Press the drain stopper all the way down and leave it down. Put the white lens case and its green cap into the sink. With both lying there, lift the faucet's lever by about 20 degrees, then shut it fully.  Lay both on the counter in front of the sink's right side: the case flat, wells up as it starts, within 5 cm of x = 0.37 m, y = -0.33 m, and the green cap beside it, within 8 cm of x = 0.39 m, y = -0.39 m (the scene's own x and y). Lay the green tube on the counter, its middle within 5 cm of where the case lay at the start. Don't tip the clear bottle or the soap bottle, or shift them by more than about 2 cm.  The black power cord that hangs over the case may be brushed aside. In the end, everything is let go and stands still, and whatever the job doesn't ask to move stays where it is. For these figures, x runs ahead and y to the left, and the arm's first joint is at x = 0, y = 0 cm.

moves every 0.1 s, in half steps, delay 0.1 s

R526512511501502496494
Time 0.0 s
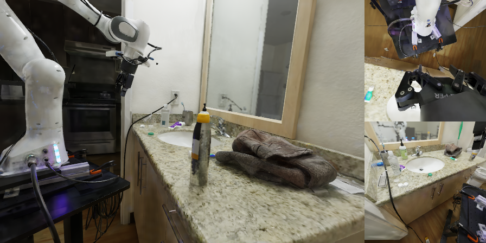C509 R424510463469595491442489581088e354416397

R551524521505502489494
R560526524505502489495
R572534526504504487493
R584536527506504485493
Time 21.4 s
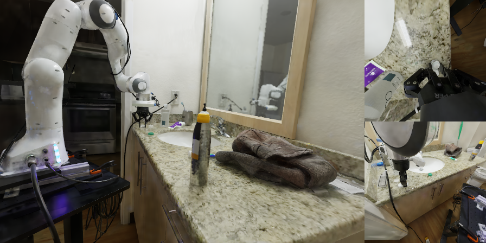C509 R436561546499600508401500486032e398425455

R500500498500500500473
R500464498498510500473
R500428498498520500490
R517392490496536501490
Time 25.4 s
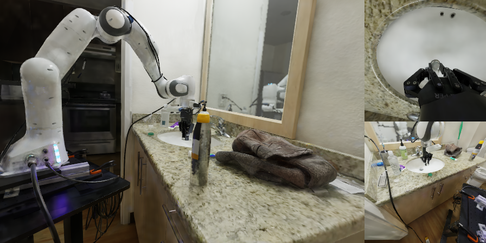C509 R509569497500600491453508588032e421439453

R539574507504522499490
R538574509506520499490
R538576509506516499490
R536574509506510497490
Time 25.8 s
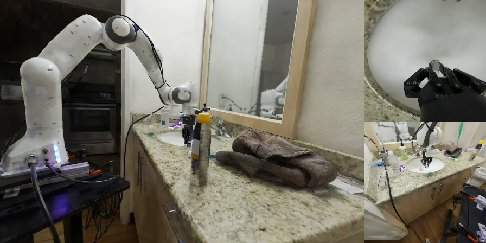C509 R512578497499600490460509591032e426445456

R532568510506506497490
R530562510506506499490
R526554511506504499490
R524540511506504499490
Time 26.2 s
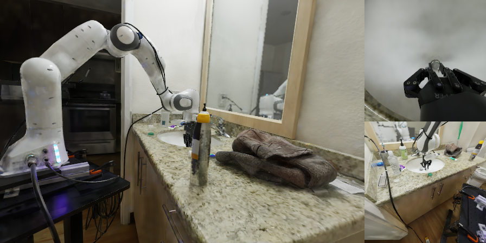C509 R514586497499599490461509592032e429451458

R521536509506504499490
R519534509506504499490
R518530510506504499490
R515530508506504499490
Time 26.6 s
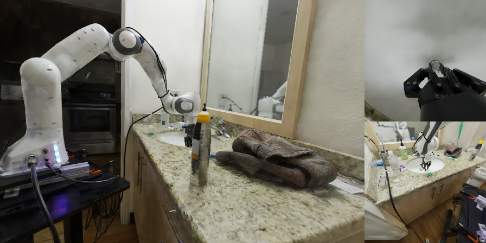C509 R516589497499599489461509592032e431455459

R515532508508504499490
R513528508508504499490
R513528508508504499490
R513530508506504499490
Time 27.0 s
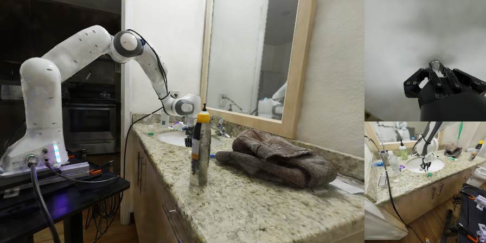C509 R517592498500599490462509592032e432457459

R513526508506502499490
R511522509506502499490
R511518507506502499490
R509514507506502499490
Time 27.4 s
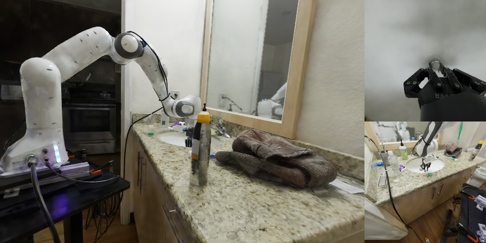C509 R517593498500599490462509592032e432458460

R509512507506504499490
R509512507506504499490
R507512505506502499490
R505510503
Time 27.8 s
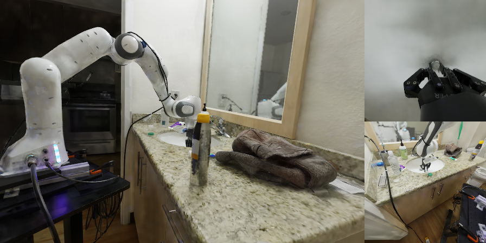C509 R518594498500600491463508593032e432459460

R502506502
hold
hold
R498496502
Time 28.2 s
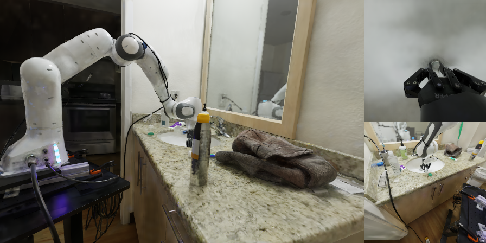C509 R518595498500600492463507593032e433459460

hold
hold
hold
hold
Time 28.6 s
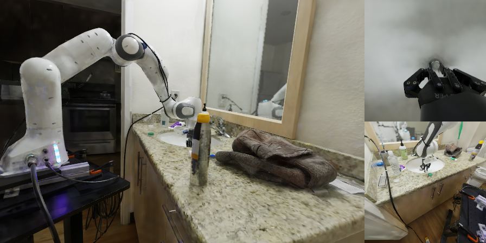C509 R518595499500600493463507593032e433460460

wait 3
R498498498500500500518
R498498498500500500518
R498496498500500500518
R498494498500500500512
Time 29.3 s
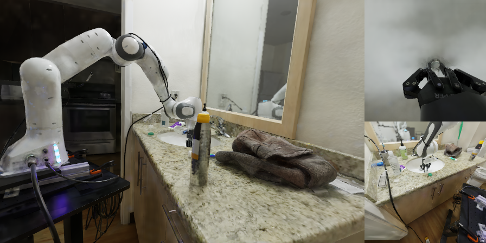C509 R518595499500600493463507593046e433459459

R487460496500504500500
R479426491502510498500
R460384489504514497500
R443356484504520497500
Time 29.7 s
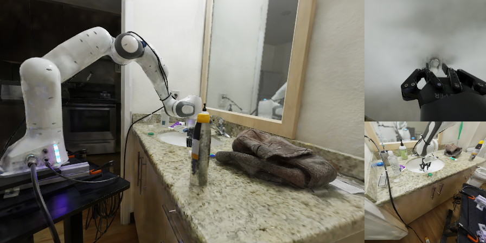C509 R519587499502600495465505594050e429452458

R425342482502522498500
R409338482500524498500
R419384483498518500504
R415392484498520498500
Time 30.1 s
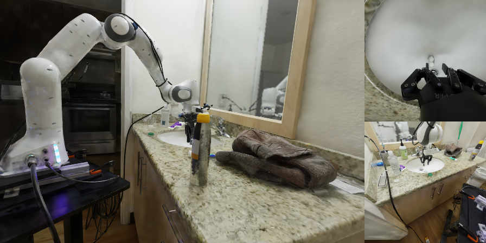C509 R512567500503600497472503596050e422440454

R413394482498520498500
R397390482498524498500
R379384485499526496500
R372404483499524496500
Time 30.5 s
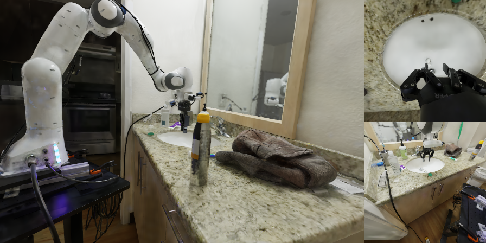C509 R502552501504600499480502598054e410428449

R372430480497522496500
R378452477497520496500
R410474474495516497500
R416488477497516496500
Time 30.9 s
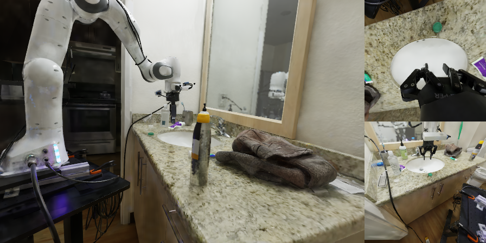C509 R483543501504600500489501599054e397419442

R417496481499516494500
R411502486499516492500
R426500488499512492500
R432504491499512494505
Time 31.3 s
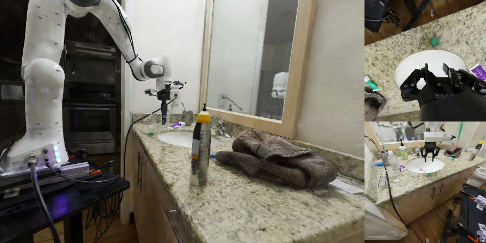C509 R472544500505600499494501600054e391416438

R444508492501512494505
R453512493501512494500
R459514494501510494500
R465510495499508494500
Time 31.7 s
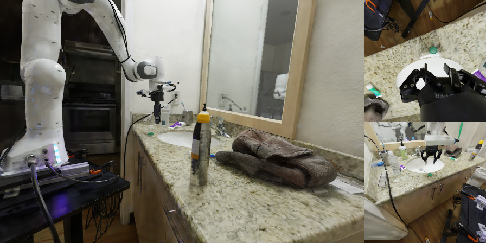C509 R466546500505600500498500600059e388415436

R471506496499508494500
R477504497499508494500
R479502497499508494500
R479502497499506494500
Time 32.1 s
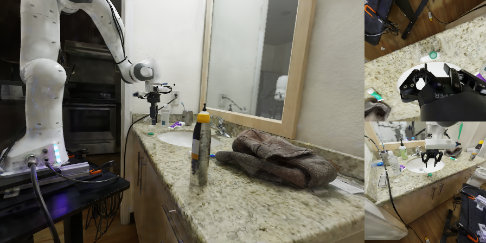C509 R462548500506600500500500600059e387414435

R480504499499506494500
R484502498501506494500
R490498499501504496500
R495496497499504496500
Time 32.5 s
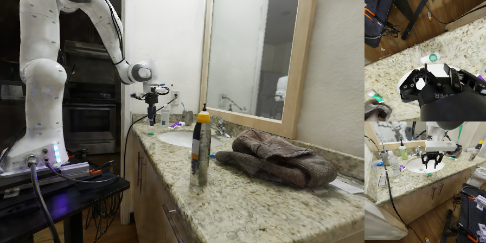C509 R460549500507600500501500600059e386414435

R498494498
R498494498
R498494498
R498496498
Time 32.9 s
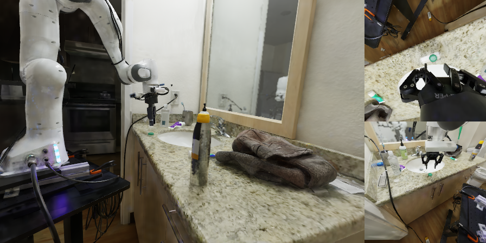C509 R460548500507600500501500600059e386414434

R500496498
R501498496
R503500495
R504500497
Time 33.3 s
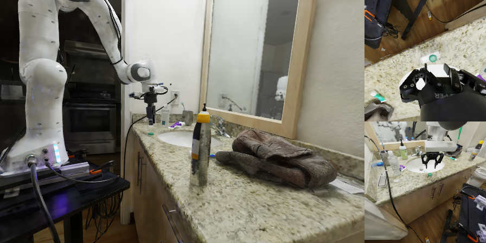C509 R459548500508600500502500600059e386414434

hold
hold
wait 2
R500522502
R498538502
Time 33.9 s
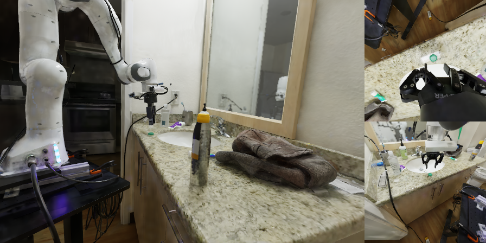C509 R459548500508600500502500600059e386414435

R498552500
R498552502
R500550502
R503544504
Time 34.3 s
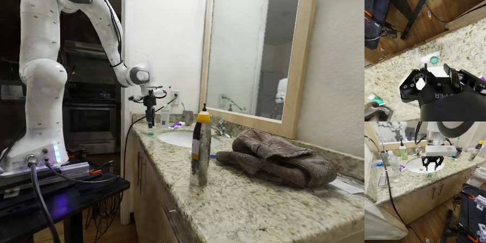C509 R459553499508600500502500600059e387414436

R505538503
R505534503
R505528503
R505528503
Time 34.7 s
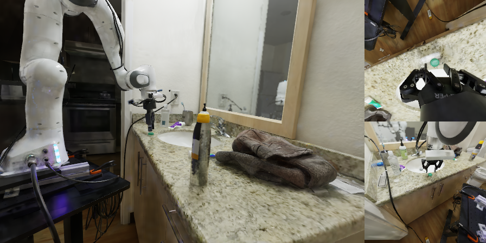C509 R458557499508600500502500600059e389415439

R505528503
R505526503
R504522501
R504518501
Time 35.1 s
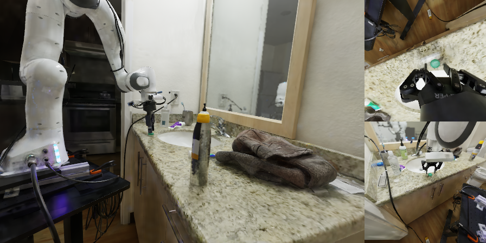C509 R459559500508600500502500600059e390416440

R505514503
R505512503
R505510503
R505510503
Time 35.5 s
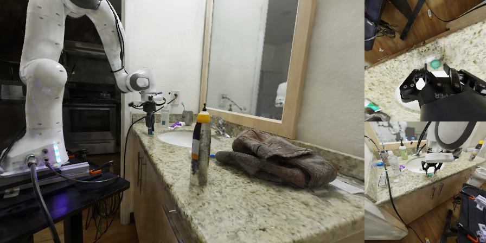C509 R458560499508600500502500600059e391416441

R505508503
R505504503
R505500503
R505498503
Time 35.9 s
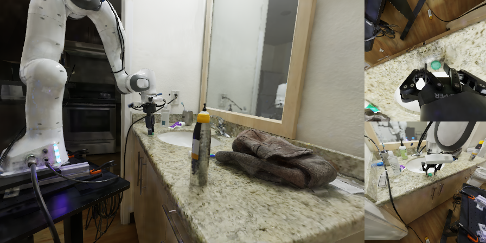C509 R459561500508600500502500600059e392417442

R502498502
hold
hold
hold
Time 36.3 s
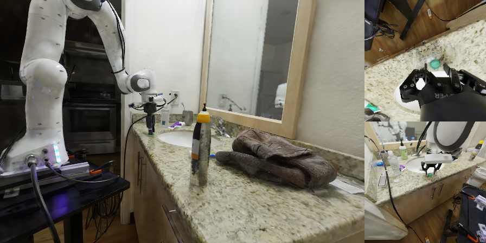C509 R459561500508600500502500600059e392417442

hold
R498500498500500500460
R498500498500500500460
R498500498500500500460
R498500498500500500460
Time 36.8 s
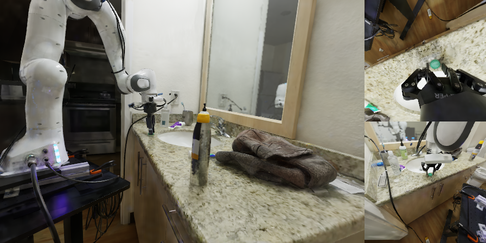C509 R459561500508600500502500600038e392417442

R498500498500500500467
R498500498500500500473
R498500498500500500473
R498466498500500502473
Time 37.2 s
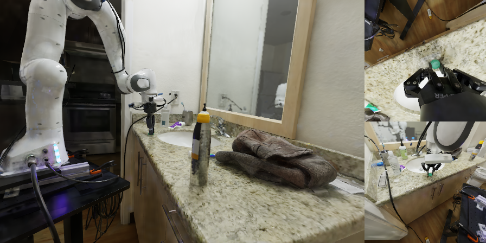C509 R459561500508600500502500600032e391416441

R498432498
R517394504503500504490
R536364511505500505490
R561384518507498505490
R578418521507498507490
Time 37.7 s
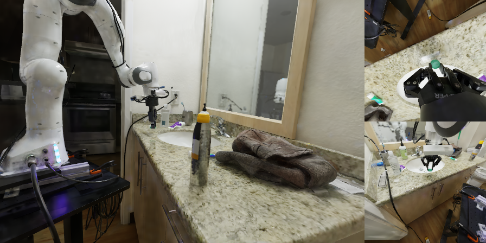C509 R465545502508600501503499600032e389415437

R586458522505498507490
R593492527503496510490
R597512533503496510490
R602524538501496510490
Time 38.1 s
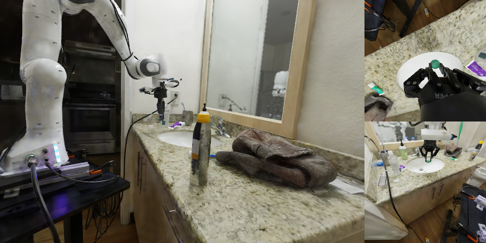C509 R475541504507600503504497600032e391416438

R575522532501496508490
R571534532503496508490
R569542533503496508490
R577550534505496509490
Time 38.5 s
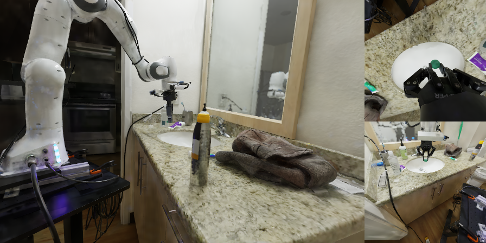C509 R486545507505600502504497600032e399421445

R577564532505496509490
R575576532505496509490
R567584531505496509490
R559590534505496507490
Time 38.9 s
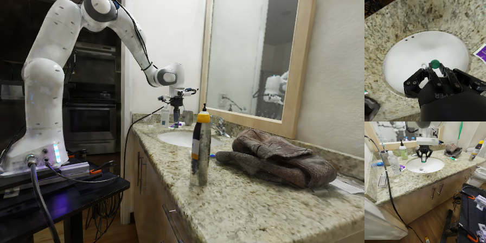C509 R496554509503600503504497600032e408428452

R553594535507496507490
R545582534509496505490
R545582532509496505490
R545582532509496505490
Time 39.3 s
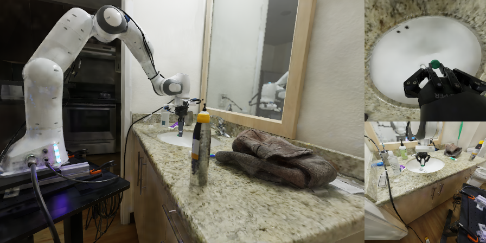C509 R502568511500600502504498600032e417438458

R543582530511496505490
R541580531511496505490
R536576529510498503490
R534568528510498503490
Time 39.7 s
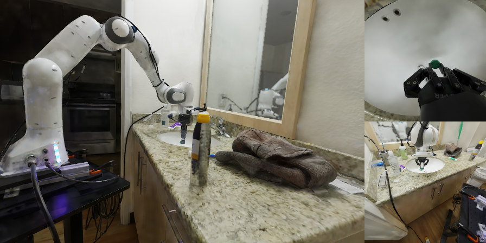C509 R506578512498600503503497600032e422445461

R530560528510498501490
R526552527508496501490
R524546525508496501490
R520542526508496501490
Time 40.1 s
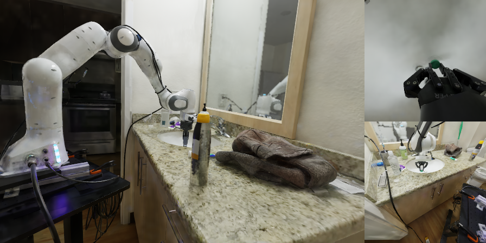C509 R508586513498600503503497600032e426452463

R517530522510498501490
R515526520510498501490
R515522518510498503490
R513518518508498503490
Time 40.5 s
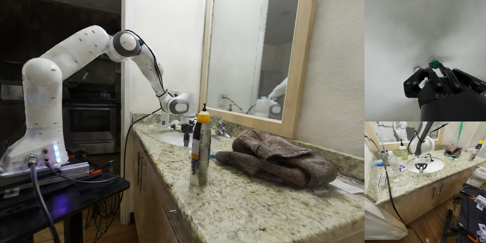C509 R510591514499600503503497600032e428456464

R511518519508498503490
R509520519508498503490
R506518517508498503490
R508518517508498503490
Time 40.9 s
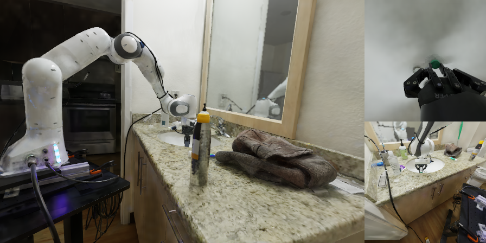C509 R511592514499600503503497600032e429458464

R508518517508498503490
R508514517508498501490
R506510517510498501490
R504506516510498501490
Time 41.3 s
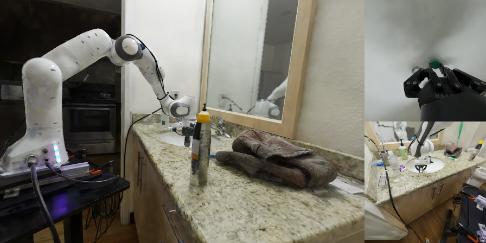C509 R511594514499600503503497600032e429459465

R504504516508498503490
R504504514508498503490
R504504514508498503490
R504504512508498503490
